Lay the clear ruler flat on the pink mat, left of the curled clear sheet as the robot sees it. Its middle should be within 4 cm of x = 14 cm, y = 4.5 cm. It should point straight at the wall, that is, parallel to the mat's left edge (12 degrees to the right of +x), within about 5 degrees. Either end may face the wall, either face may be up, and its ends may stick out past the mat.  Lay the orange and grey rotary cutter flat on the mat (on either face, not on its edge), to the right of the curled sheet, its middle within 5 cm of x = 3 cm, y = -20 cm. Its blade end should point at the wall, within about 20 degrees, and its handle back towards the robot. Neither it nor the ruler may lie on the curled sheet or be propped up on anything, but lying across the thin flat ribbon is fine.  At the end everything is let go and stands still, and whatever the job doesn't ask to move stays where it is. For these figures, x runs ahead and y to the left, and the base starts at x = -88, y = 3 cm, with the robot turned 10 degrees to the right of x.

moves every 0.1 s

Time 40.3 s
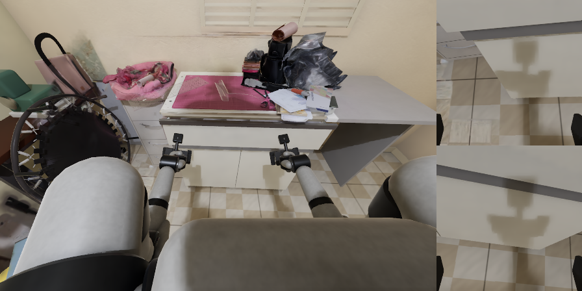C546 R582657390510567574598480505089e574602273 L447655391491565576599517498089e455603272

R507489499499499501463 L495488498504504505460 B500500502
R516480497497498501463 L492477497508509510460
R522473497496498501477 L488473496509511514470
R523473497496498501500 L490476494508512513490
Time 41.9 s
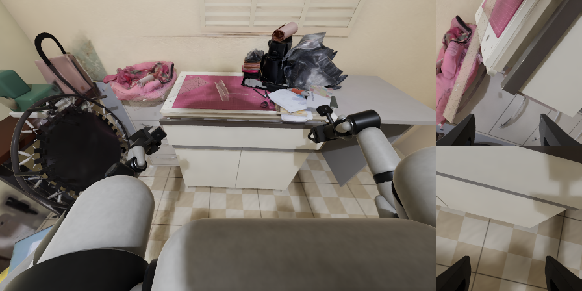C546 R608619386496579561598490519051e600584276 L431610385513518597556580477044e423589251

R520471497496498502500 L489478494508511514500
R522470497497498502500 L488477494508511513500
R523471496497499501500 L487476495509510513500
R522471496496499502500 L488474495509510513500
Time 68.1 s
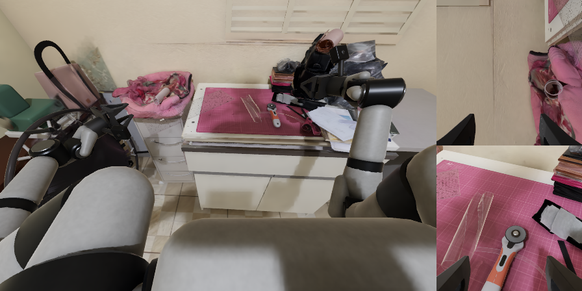C546 R581563396469535588594499533052e580592287 L418579378551500586500600500044e412572258

B492517495
B492517495
B492518496
B492518496
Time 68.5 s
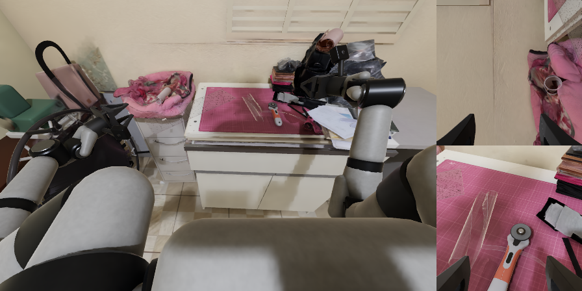C546 R581563396469535588594499533052e580592287 L418579378551500586500600500044e412572258

B492518496
B492518495
B492517495
B492517495
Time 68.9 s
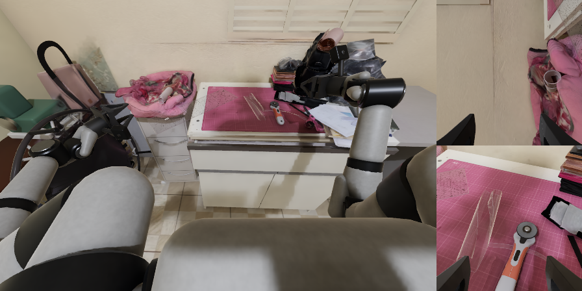C546 R581563396469535588594499533052e580592287 L418579378551500586500600500044e412572258

B492517495
B492518496
B492518496
B494513497
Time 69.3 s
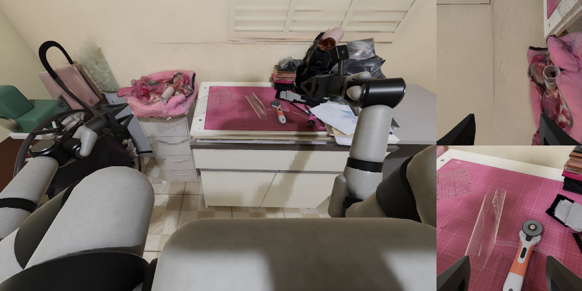C546 R581563396469535588594499533052e580592287 L418579378551500586500600500044e412572258

B496509498
hold
hold
hold
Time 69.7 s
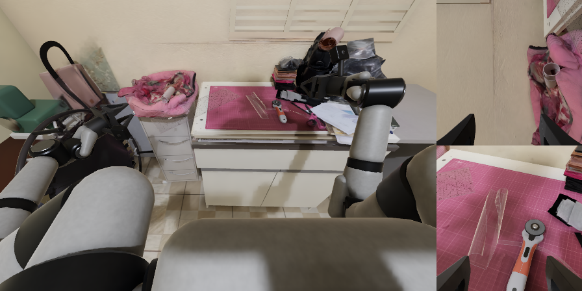C546 R581563396469535588594499533052e580592287 L418579378551500586500600500044e412572259

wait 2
R500507500e500507500 L500507500e500507499
R500514500e500514500 L500514500e500514499
R500520500e501520501 L501519500e499519499
R500525500e501524501 L501521500e498522498
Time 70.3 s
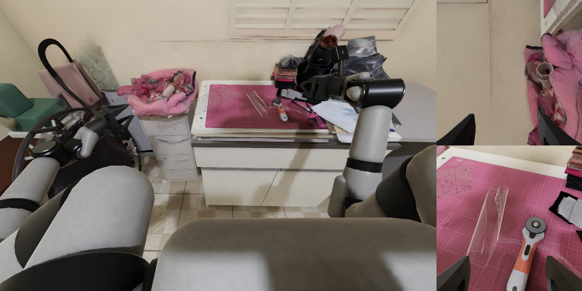C546 R581563397469534589594499534052e580592287 L418580379551500586500600500044e413573259

R500525500e500524501 L500522500e498523499
R500523500e501524502 L500522500e498522498
R500524500e501525503 L500522500e497523498
R500524500e501524502 L500522500e498523498
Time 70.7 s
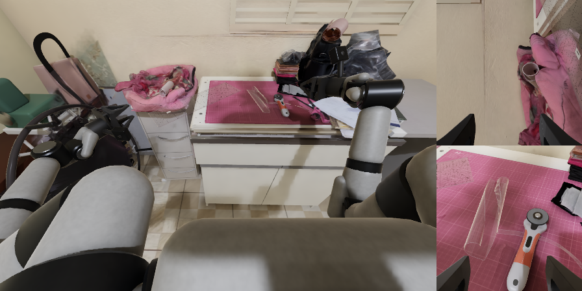C546 R581564396469534589594499534052e579592287 L418580379551501586499600500044e413573259

R500523500e502524502 L500521500e497523498
R500525500e502526503 L500522500e497524498
R500524500e501525502 L501523499e497523498
R500523500e501523501 L500523499e499523498
